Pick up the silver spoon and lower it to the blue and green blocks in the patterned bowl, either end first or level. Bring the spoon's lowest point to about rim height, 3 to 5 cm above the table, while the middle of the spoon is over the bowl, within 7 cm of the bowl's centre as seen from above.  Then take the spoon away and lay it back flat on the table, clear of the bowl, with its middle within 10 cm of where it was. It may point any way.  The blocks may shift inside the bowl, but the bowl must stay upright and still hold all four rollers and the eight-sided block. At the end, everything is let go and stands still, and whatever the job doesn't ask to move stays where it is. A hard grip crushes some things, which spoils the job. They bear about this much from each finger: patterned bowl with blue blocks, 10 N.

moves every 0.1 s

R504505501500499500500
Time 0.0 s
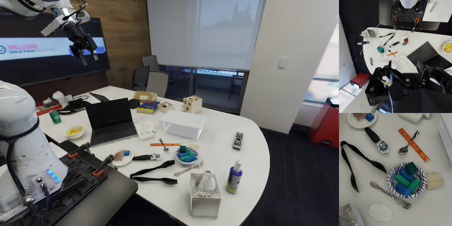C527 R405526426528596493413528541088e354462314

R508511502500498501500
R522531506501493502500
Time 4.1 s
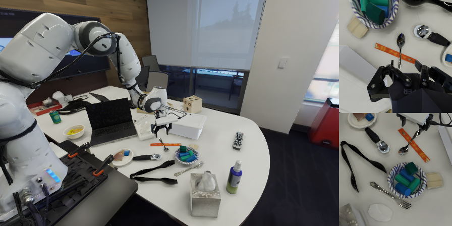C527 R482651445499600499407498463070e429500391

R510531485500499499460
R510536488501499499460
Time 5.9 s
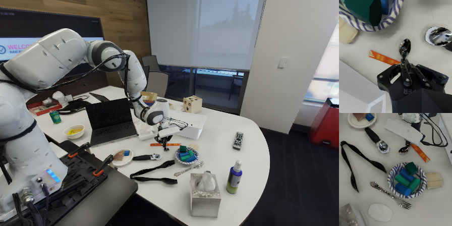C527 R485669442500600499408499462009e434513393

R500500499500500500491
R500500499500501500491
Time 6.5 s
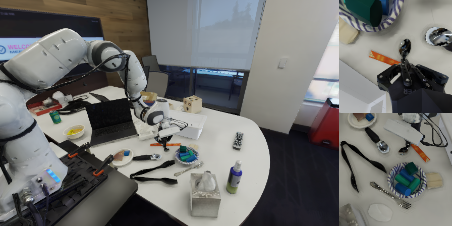C527 R485669441500600499407500462009e434513393

R499462500
R499439500
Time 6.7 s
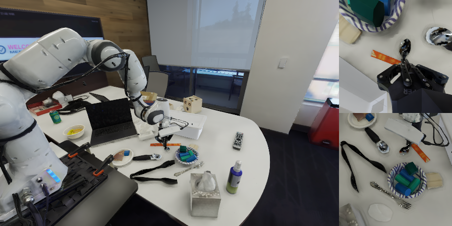C527 R486668442500600500407500462009e434513393

R499425495500503501491
R497419489500506503491
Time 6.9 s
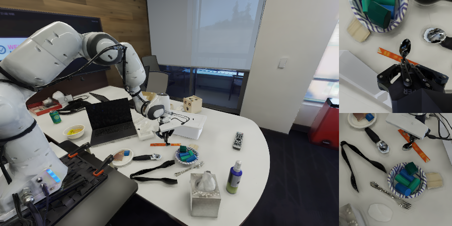C527 R489657444502600502407502464009e433505390

R502433480502516504491
R507448473505524505491
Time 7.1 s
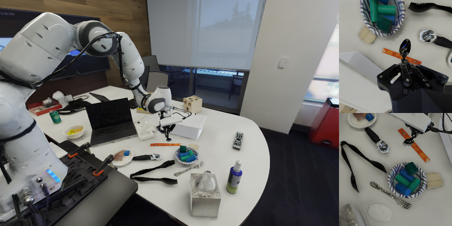C527 R491647442502600503404503471009e432498387

R513469469507531505491
R516483468509535505491
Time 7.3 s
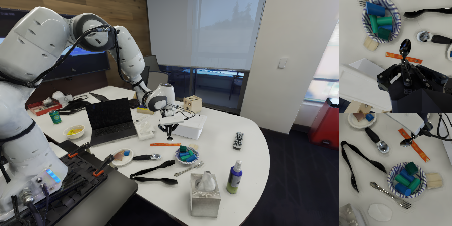C527 R495643438501600507401502486009e433495382

R520491471510537503491
R522493474511539501491
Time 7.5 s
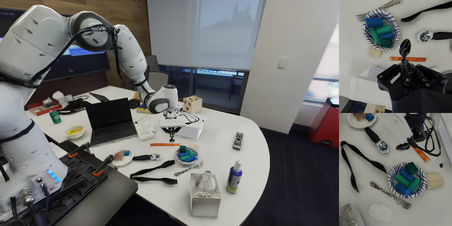C527 R500642433502599511400501506009e435495379

R523494476511539500491
R524494477511539499491
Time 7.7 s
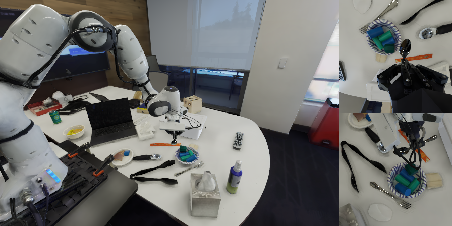C527 R504642430504599515402501521009e436495377

R525495478511539498491
R526496478511539497491
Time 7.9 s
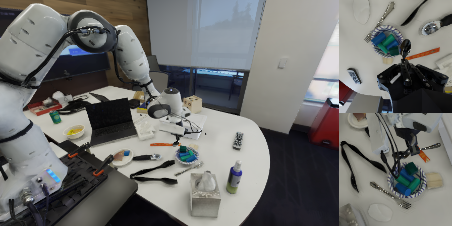C527 R509641426510598519408501540009e438495374

R526498477510539495491
R527499477509539495491
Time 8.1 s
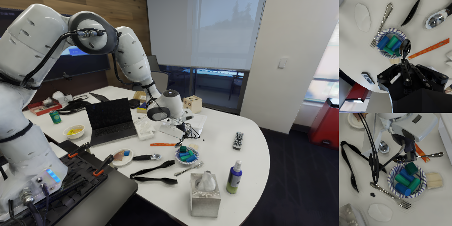C527 R515641422517596522418501558009e439495372

R527500477508539494491
R527500478507538494491
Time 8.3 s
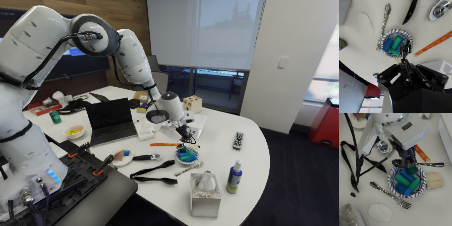C527 R520641418524594522431501573009e440497372

R524500480506533494491
R523499483504529494491
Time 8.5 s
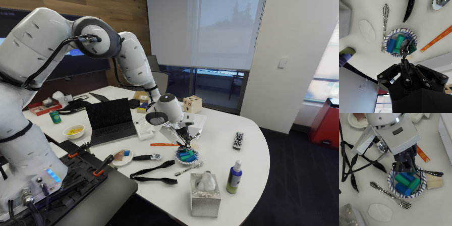C527 R524641414532592520449500586009e441499372

R517499489502520495491
R511499495501513497491
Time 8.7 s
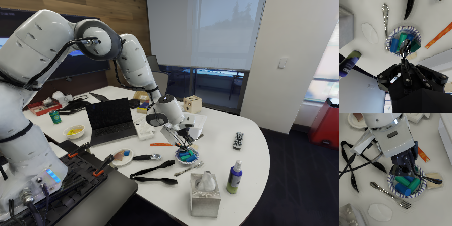C527 R527641412536591518458499591009e441500374

R505499500501507498491
R503499500500504499491
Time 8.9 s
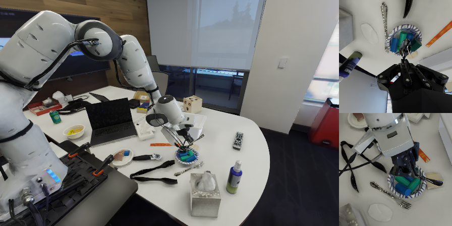C527 R527641412537591517460499592009e441500374

R502499500500503499491
hold
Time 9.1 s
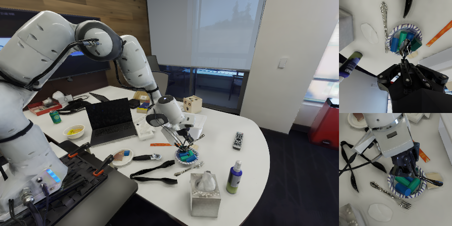C527 R528641412538591517461499592009e441500374

hold
hold
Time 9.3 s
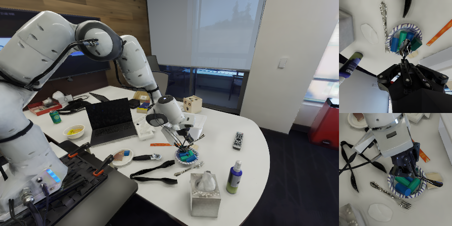C527 R528641412538591517462499593009e441501375

hold
hold
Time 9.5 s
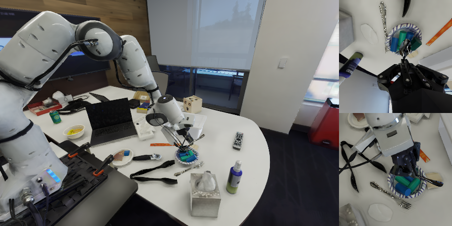C527 R528641412539591517463499593009e440501376

hold
hold
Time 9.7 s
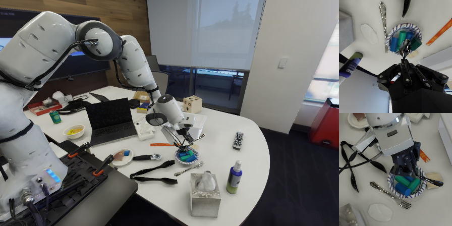C527 R528641412539591516463499593009e440501376

hold
hold
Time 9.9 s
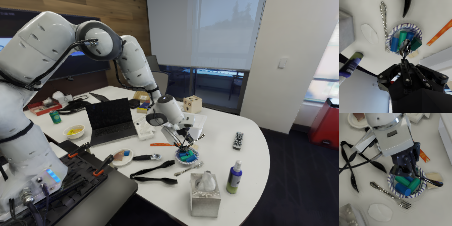C527 R528641412539591516463499593009e440501376

hold
hold
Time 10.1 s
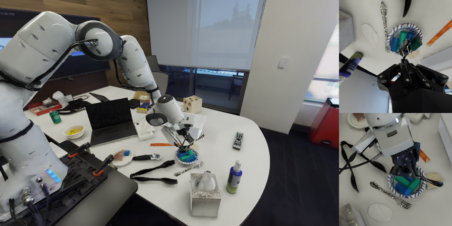C527 R528641412539591516462500593009e440501376

hold
R498505500
R497509500
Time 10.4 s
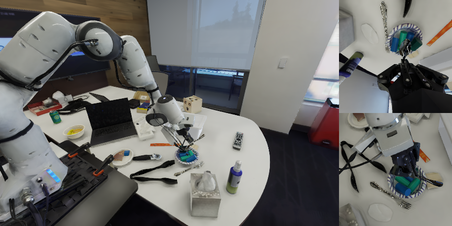C527 R528641412539591516462500593009e440501376

R497517501
R497523502
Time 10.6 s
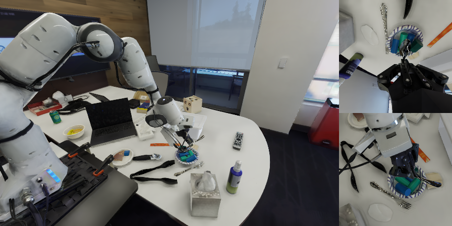C527 R527643411539591515462500593009e441502376

R499526502
R501526502
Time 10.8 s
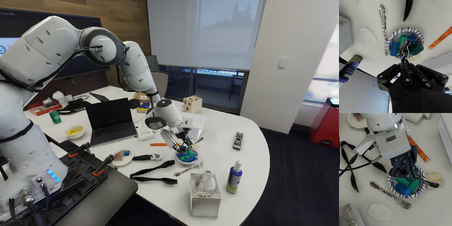C527 R526646412539591515462501593009e442504377

R503522502
R504518502
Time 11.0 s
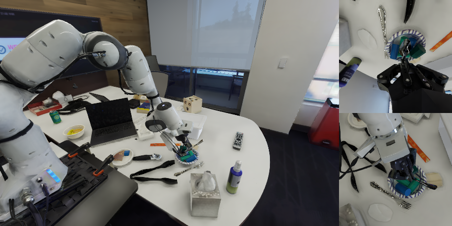C527 R526650411538591515463501593009e443508377

R504513503
R503509504
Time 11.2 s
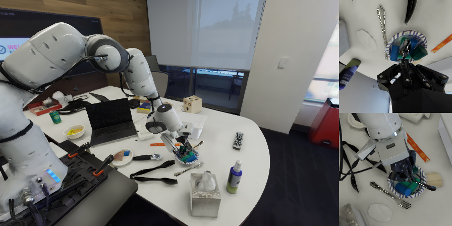C527 R526653411539591515463501593009e444510377

R503505504
R502502504
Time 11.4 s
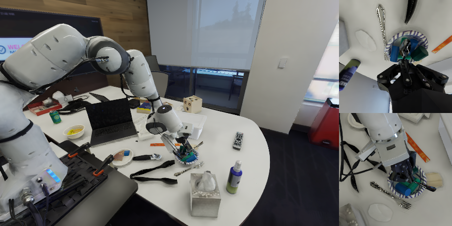C527 R527654411539591515463501593009e444511377

R502500503
R502499503
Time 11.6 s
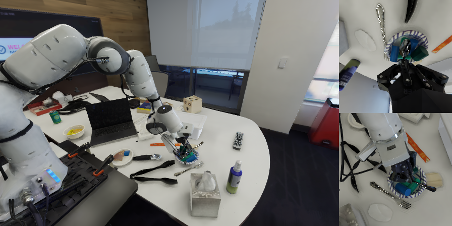C527 R527654411539591515463501593009e444511377

R501499503
R501499503
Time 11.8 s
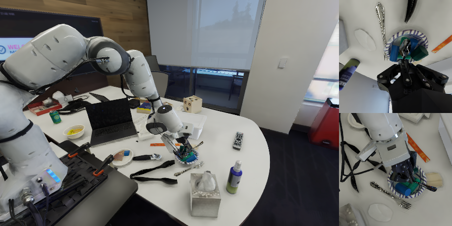C527 R527654412539591515463501593009e444511377

hold
hold
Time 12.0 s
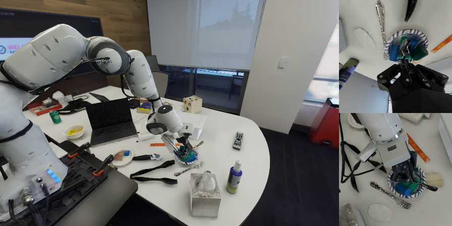C527 R527654412539591516462500592009e445511376

hold
hold
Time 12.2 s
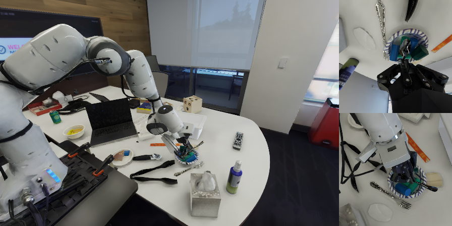C527 R527654412539591516462500592009e445511375

hold
hold
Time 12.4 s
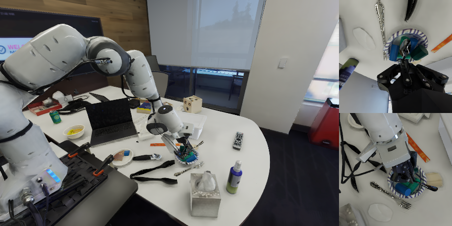C527 R527654412539591517462499592009e445511375

hold
hold
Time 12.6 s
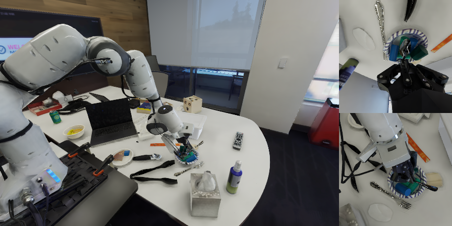C527 R527654412539591517462499593009e445511375

hold
R499493499
R499487499
R498472500
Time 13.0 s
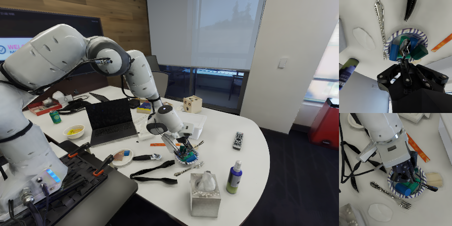C527 R528653412539591517462499593009e445511375

R497457500
R486457502498501503491
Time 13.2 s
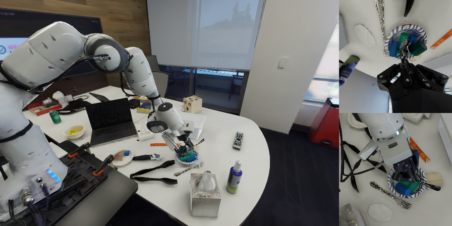C527 R529648413540590517462500593009e444508376

R473463504497502506491
R450476511496505511491
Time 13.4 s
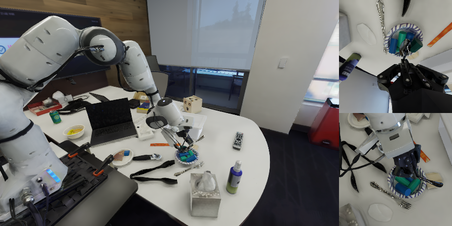C527 R527644414539591515463500593009e440503379

R433485516495507514491
R422489520495508516491
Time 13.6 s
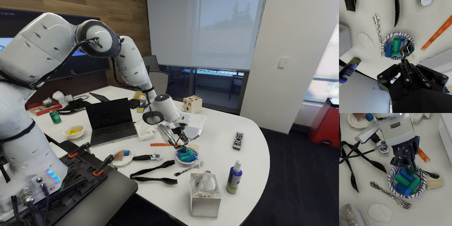C527 R518643417533594512466500594009e433499385

R418490521495509516491
R417489520495510516491
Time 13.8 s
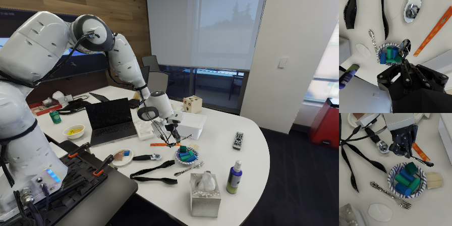C527 R506644422526596508469500595009e425496392

R418489518496511517491
R419495518496511517491
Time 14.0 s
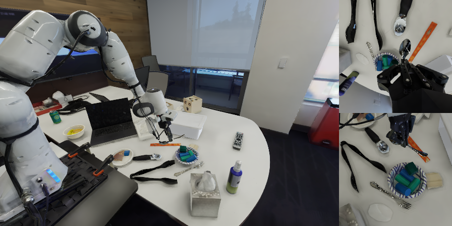C527 R494644426519598505473501596009e417494398

R420501518497511517491
R427516516498510516491
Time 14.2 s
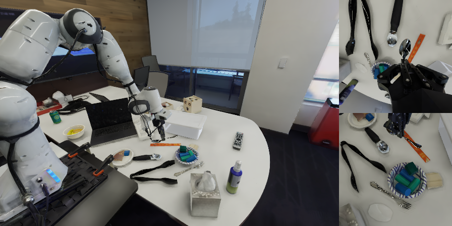C527 R483645430512599502478500597009e412493401

R435528513498509515491
R453536508499507511491
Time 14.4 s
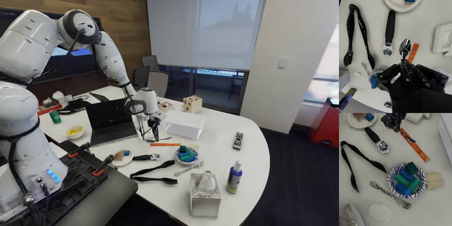C527 R473649432505600501481500598009e409494402

R469542506499506508491
R484541504500504505491
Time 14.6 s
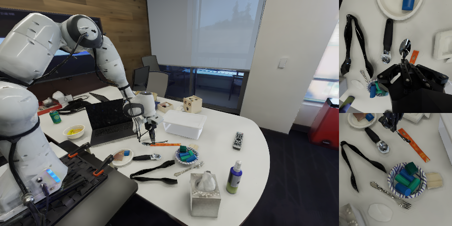C527 R468654432502600499483501598009e409496404

R495539505501503503491
R502532505502503502491
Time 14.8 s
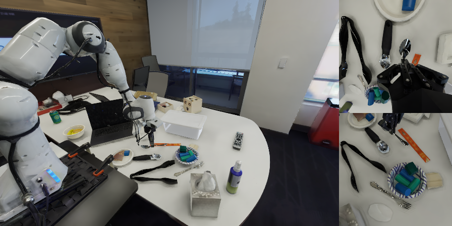C527 R466661432500600498484502599009e411501406

R504526505502503501491
R504519506502502501491
